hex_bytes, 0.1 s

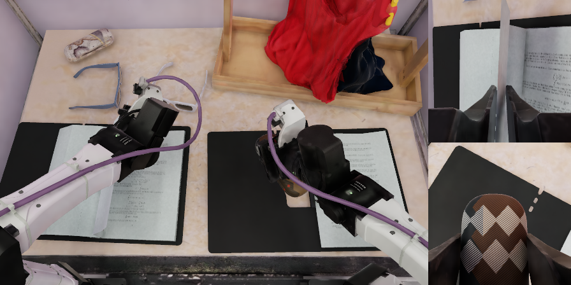R 116 694 293, -41 57 71, 87 0 50, 61. L -241 699 343, -43 58 69, 81 59 1, 10. Camera 841, -3 91 42, 100 3 0

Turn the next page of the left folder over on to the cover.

800800800800800800C507AC78484B7CB8097E5E43
